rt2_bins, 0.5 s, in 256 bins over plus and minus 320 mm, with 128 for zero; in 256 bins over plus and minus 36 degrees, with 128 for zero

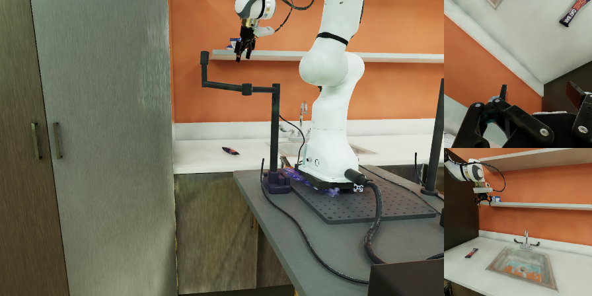R 603 181 454, 39 10 -92, -70 68 -23, 87. Camera -951 473 350, 97 -12 -22, -12 -99 0

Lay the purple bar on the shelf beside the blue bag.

0 118 145 58 143 135 83 2
